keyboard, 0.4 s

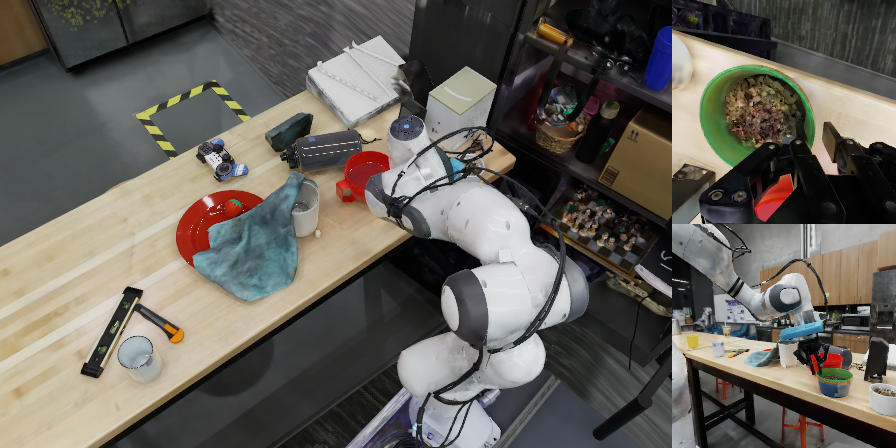R 194 1180 892, 15 97 19, -59 24 -77, 23. Camera 1246, 0 82 57, 100 0 0

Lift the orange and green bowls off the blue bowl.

> s1
